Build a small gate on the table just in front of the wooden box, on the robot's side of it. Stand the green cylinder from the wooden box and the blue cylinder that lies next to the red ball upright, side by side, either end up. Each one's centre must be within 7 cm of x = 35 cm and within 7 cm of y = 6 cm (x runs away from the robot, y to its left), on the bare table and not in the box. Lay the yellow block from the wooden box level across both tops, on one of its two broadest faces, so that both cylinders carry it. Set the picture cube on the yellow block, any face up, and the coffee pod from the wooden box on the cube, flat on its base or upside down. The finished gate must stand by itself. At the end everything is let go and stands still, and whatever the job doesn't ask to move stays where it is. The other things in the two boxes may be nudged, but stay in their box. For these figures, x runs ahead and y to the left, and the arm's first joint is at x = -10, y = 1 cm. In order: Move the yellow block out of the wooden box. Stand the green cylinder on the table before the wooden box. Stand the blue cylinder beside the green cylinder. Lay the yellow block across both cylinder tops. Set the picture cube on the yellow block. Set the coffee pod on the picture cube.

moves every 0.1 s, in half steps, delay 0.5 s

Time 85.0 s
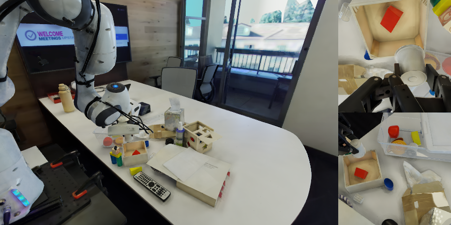C526 R440625436492590542401499483041e437479353

R468522476496476496490
R482524484496482496490
R490526490498488496490
R494526498500490496490
R494526502500492498490
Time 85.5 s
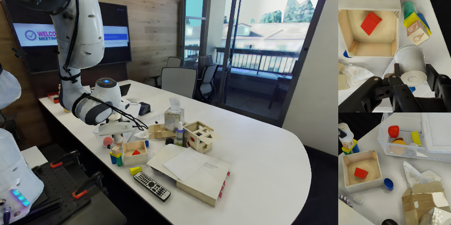C526 R431622428487591539405499470041e433474345

R496526504502492498490
R498526504502494498490
R500526506502494498490
R502520508502494498490
R504514510
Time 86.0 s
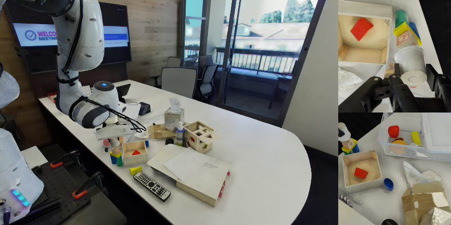C526 R428626424485592535407499464041e434474347

R506510512
R506508510
R506508510
R504508510
R504506508
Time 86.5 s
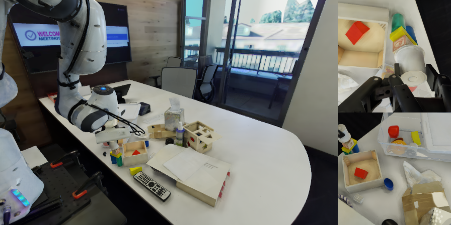C526 R426629423485592535407499463041e435476350

R502504504
hold
hold
hold
hold
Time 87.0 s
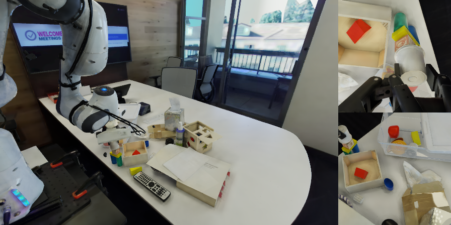C526 R427630424485592536408500461041e436477351

R504502500
R508506500
R508508500
R504510500
R500508500
R498506500
R498502500500500502516
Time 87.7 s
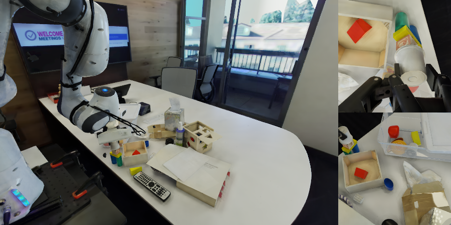C526 R428630424485592536408500461041e437478351

R500500500500500500516
R500500500500500500516
R500498500500500500510
hold
hold
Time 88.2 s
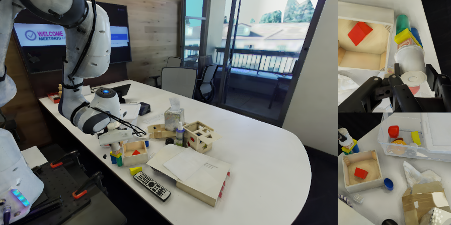C526 R428631424485592536408500461041e437479352

R498472488500500500532
R498448478500500500532
R500406482500500500529
R504376480496498500520
R506402472492500498512
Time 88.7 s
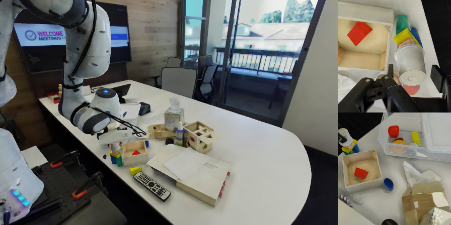C526 R428631424485592536408500461057e437478350

R506444462488502496500
R496480462488502496500
R486496470488500498500
R486500476490500498500
R492500478490500498500
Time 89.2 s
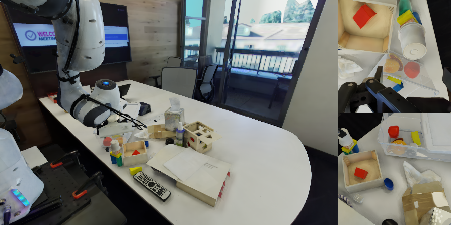C526 R429616428483590541408501460088e435474339

R494500478490500498500
R498500480492502498500
R500500486494502498500
R500500490
hold
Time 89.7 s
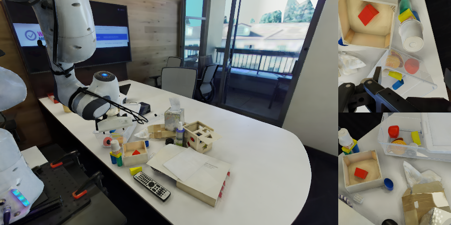C526 R429614425484590539408501460088e430470333

hold
hold
R500500504
R500500504
R500500504
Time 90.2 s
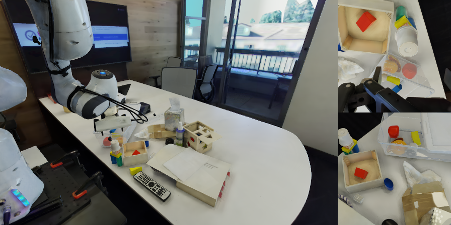C526 R429614422485592536408500461088e428469333

R500500504
R500500504
R500500504
R500500504
R500500504
R500500504
R500500504
R500500504
R500500504
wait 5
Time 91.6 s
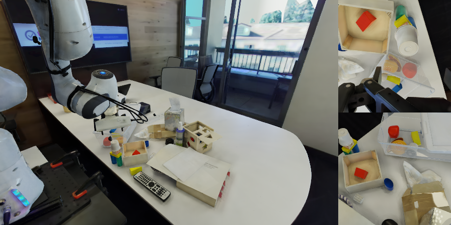C526 R429614423485592536408500461088e428469333

done
